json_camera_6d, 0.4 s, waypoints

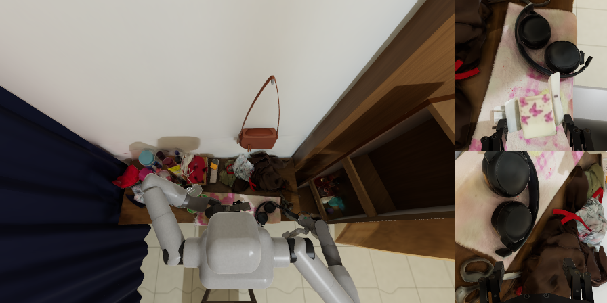R 323 354 1156, -53 -15 83, -55 -68 -47, 72. L 89 347 1151, 63 19 76, 18 91 -37, 65. Camera 1323, -2 -37 -93
{"right": {"position": [0.323, 0.354, 1.156], "rotation": [-0.640, 0.714, -0.283, -0.554, -0.684, -0.474], "gripper": 0.072}, "left": {"position": [0.089, 0.347, 1.151], "rotation": [0.759, -0.368, -0.537, 0.177, 0.910, -0.374], "gripper": 0.065}}

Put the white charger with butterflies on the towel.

{"right": {"position": [0.323, 0.354, 1.156], "rotation": [-0.641, 0.714, -0.281, -0.554, -0.684, -0.474], "gripper": 0.072}, "left": {"position": [0.090, 0.362, 1.192], "rotation": [0.760, -0.365, -0.538, 0.175, 0.912, -0.371], "gripper": 0.055}}
